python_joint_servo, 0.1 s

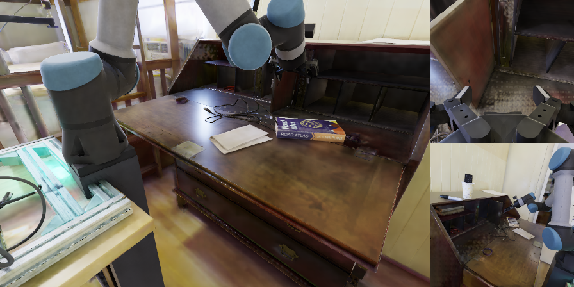R joints -231 -70 124 -170 -46 -54, 581 -232 144, 74 19 -64, 24 -97 0, 85. Camera -122 -557 285, 62 62 -47, 70 -71 0
arm.servo_j([-4.031, -1.222, 2.160, -2.969, -0.804, -0.943])
arm.gripper.move(0.085)

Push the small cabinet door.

arm.servo_j([-3.988, -1.169, 2.085, -2.982, -0.824, -0.894])
